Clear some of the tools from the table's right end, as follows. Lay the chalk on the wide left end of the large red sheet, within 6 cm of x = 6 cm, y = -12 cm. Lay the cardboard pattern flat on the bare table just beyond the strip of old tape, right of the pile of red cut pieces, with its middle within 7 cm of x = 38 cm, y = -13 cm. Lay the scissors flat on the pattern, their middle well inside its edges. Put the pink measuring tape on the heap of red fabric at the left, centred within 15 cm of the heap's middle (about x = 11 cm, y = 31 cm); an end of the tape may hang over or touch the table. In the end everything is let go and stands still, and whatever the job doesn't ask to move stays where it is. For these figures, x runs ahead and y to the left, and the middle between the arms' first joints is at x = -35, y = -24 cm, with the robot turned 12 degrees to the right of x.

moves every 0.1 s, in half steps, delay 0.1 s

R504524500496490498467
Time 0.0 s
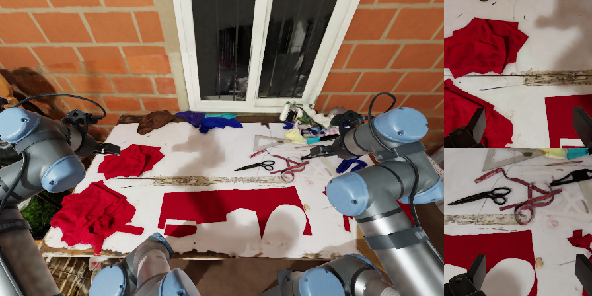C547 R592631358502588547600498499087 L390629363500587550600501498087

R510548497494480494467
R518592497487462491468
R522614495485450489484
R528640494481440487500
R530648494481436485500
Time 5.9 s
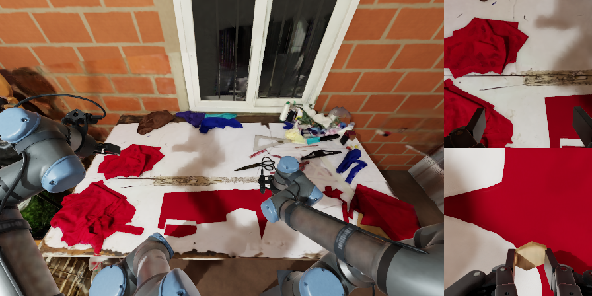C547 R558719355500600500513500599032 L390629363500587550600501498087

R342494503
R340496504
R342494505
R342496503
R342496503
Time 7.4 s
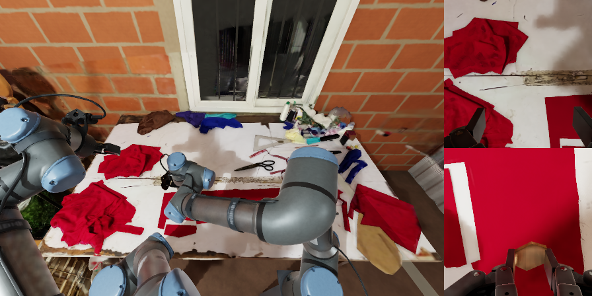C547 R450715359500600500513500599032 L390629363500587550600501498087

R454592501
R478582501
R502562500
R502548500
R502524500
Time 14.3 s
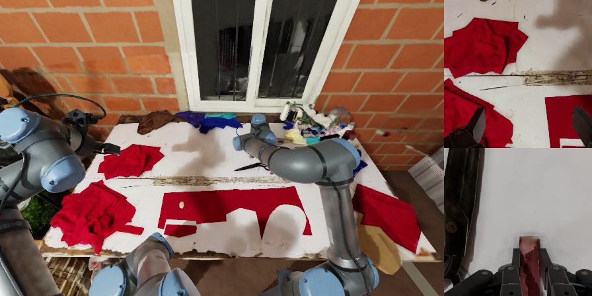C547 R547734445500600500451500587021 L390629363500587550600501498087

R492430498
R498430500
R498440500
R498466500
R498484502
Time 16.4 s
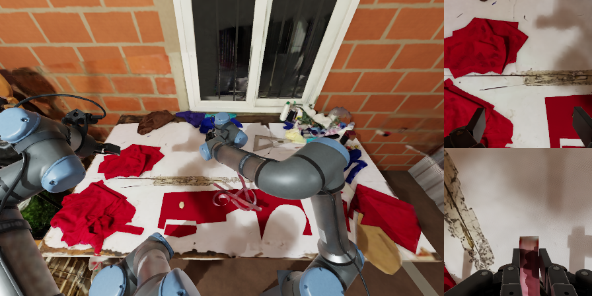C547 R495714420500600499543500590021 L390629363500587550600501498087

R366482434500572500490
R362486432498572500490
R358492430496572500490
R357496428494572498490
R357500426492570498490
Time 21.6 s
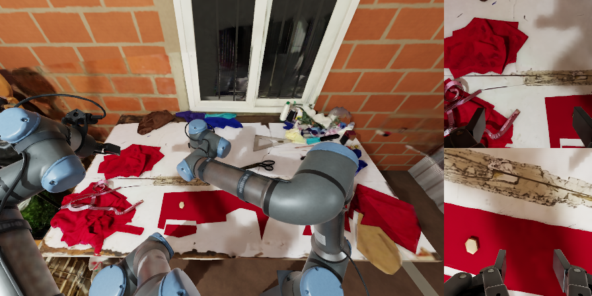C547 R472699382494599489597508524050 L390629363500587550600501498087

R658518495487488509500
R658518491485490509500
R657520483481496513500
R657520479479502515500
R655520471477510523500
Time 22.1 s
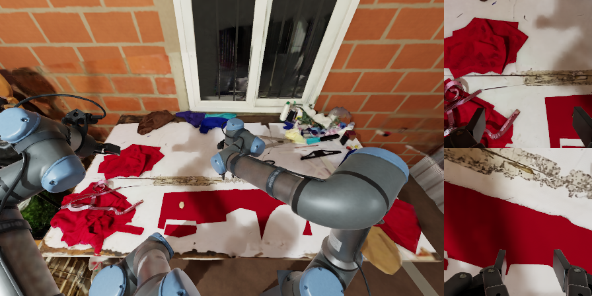C547 R507703380489597477593518531050 L390629363500587550600501498087

R654518469475516526500
R652512463474526534500
R652508461474534540500
R648498457477542547500
R644492457481546551500
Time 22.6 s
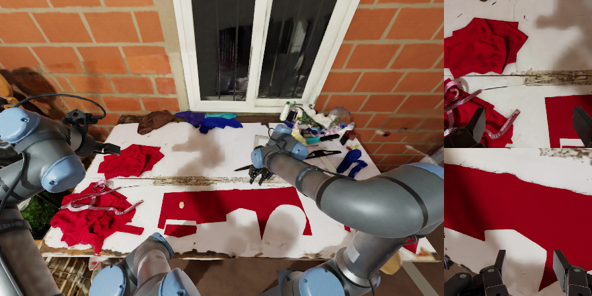C547 R542706372460584464589546508050 L390629363500587550600501498087

R634482460487552553500
R628478462493554553500
R622472467501556550500
R618470469507558548500
R619466473513560543500
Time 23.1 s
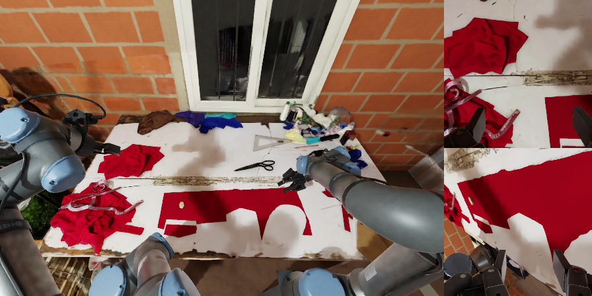C547 R572701364419557484559576473050 L390629363500587550600501498087

R619464473514562541500
R621464473518562537500
R622464471520564535500
R626464466524566529500
R628466460524568527500
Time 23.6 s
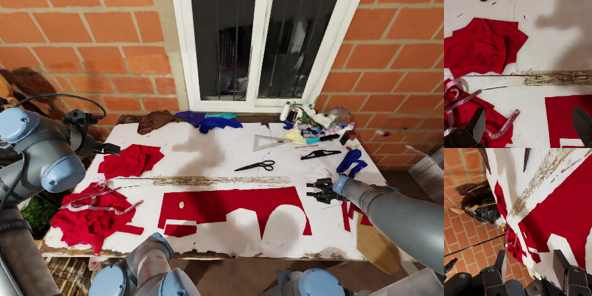C547 R599693358410528534516593466050 L390629363500587550600501498087

R631468450525568521500
R633470446525568519500
R634478432525570513500
R636486422523572511500
R629500406520570505500
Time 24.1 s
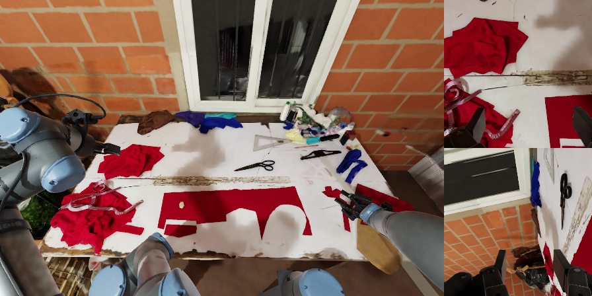C547 R629686345439504579488598485050 L390629363500587550600501498087

R624510398518570501500
R607526385516570495500
R599536378512570493500
R578550369508564492500
R568558366503562488500
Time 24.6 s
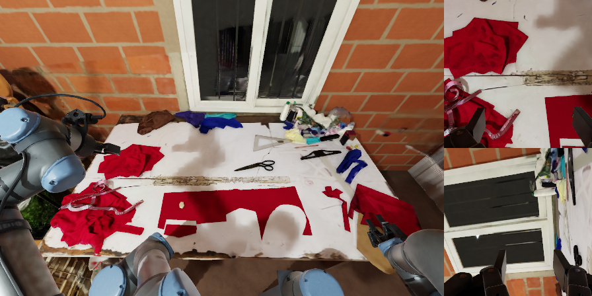C547 R655690321489493599487599506050 L390629363500587550600501498087

R546570361499562486500
R536574358495562484500
R516572365491558487500
R508568373489554489500
R496554402490542493500
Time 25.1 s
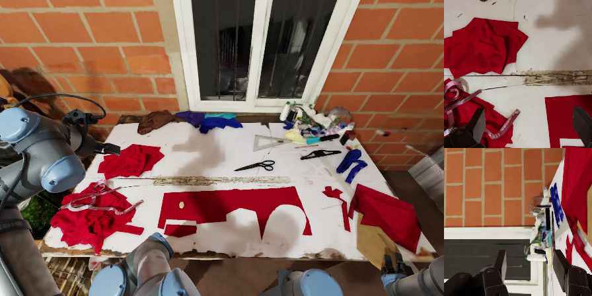C547 R664705290535494593501600506050 L390629363500587550600501498087

R495544422490534495500
R494522460494518496500
R497512482498508498500
hold
hold
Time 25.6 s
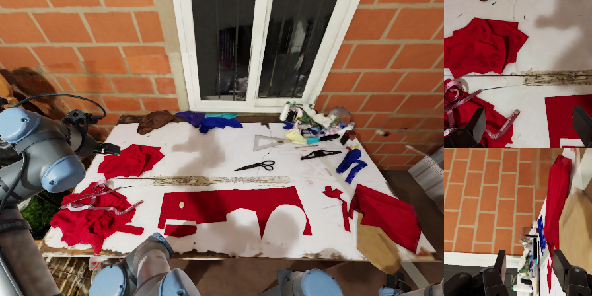C547 R663712277552497586506600500050 L390629363500587550600501498087

hold
hold
R502524500
R504548500
R504582500
R506596500
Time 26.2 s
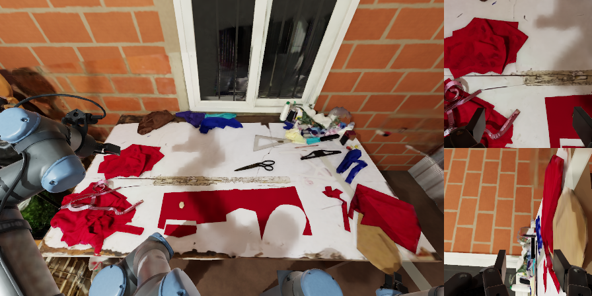C547 R664718277552497586506600501050 L390629363500587550600501498087

R513590515
R522568531
R529534546
R531514550
R527500542
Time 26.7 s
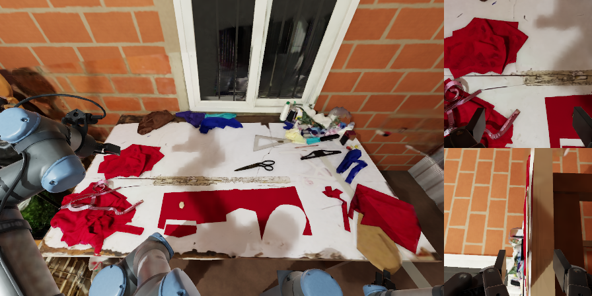C547 R668733283552497585506600501050 L390629363500587550600501498087

R518500533
R509500515
R502500508
hold
hold
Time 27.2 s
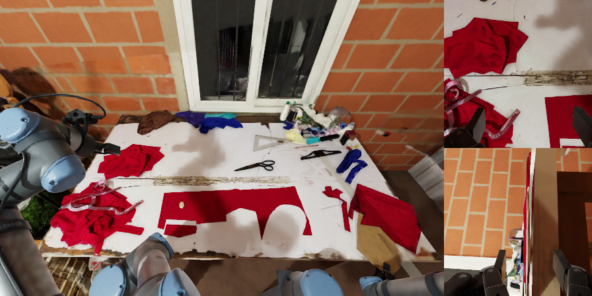C547 R671733288552497586506600501050 L390629363500587550600501498087

R500498500500500500460
R500498500500500500460
R500498500500500500460
R500498500500500500467
R500498500500500500483
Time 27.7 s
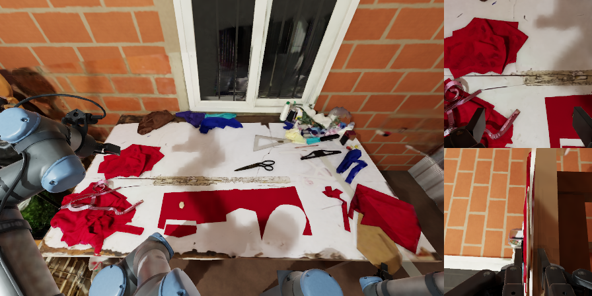C547 R671733288552497586506600501013 L390629363500587550600501498087

R500498500500500500491
hold
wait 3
R493500480
R486500461
R478500441
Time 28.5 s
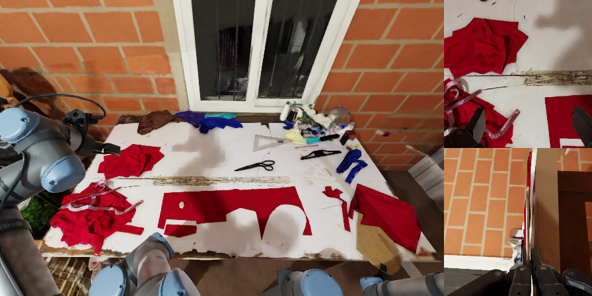C547 R670733286552497586506600500003 L390629363500587550600501498087

R476500437
R476500437
R478500441
R488494465506500498497
R495488482510500493497
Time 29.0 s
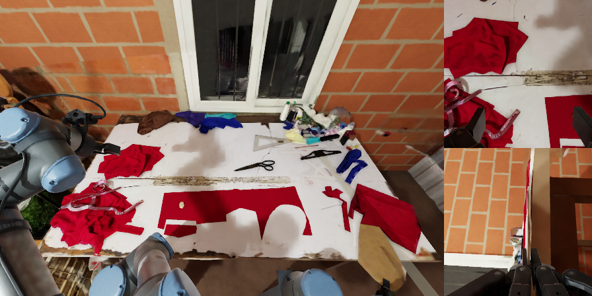C547 R665732273552496586506600501003 L390629363500587550600501498087

R498484498514500493497
R500484500515500491497
R502476526510500495497
R503470554
R506456574496500502497
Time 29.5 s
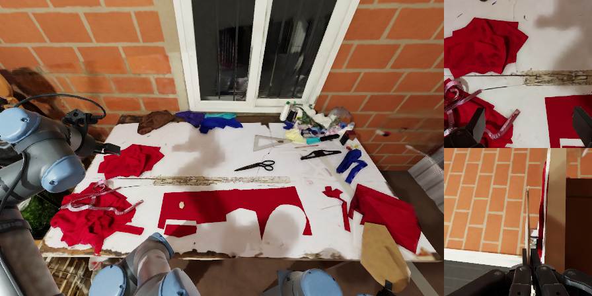C547 R665728274551486585511599510003 L390629363500587550600501498087

R507452578494500504497
R506440570490500505497
R506436560490500505497
R505436544490500505497
R504442538490500507497
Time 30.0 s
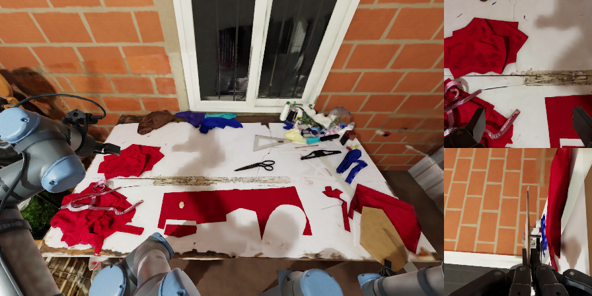C547 R666716290551493585508600504003 L390629363500587550600501498087

R501464522494500504497
R503484510
hold
hold
hold
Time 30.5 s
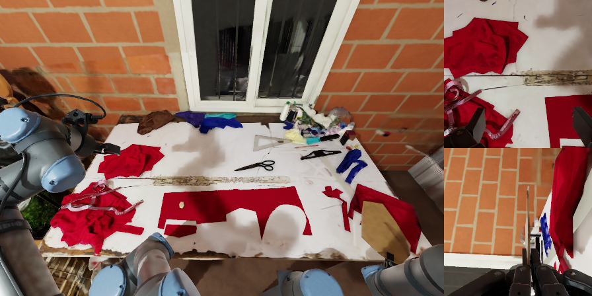C547 R666710293552497586505600501003 L390629363500587550600501498087

hold
R505494524498498500497
R509488546498494502497
R511476587498488502497
R510472608498484504497
R500468636496482504497
R493468645494482504497
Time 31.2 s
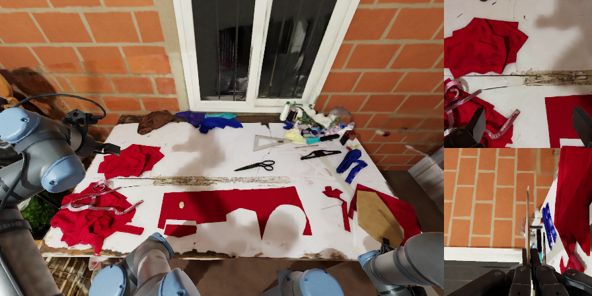C547 R668706309545499589503600500003 L390629363500587550600501498087

R477472652494482504497
R471474650494484504497
R455480645494484504497
R448482643494486502497
R434488638494486502497
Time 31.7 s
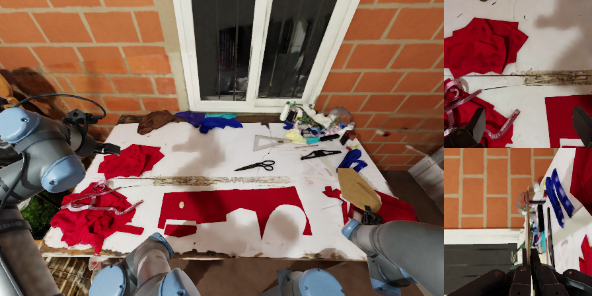C547 R662701343533505594499600495003 L390629363500587550600501498087

R428490637494488502497
R416492629494488504497
R409494626494488502497
R399496616494488502497
R393496613494488500497
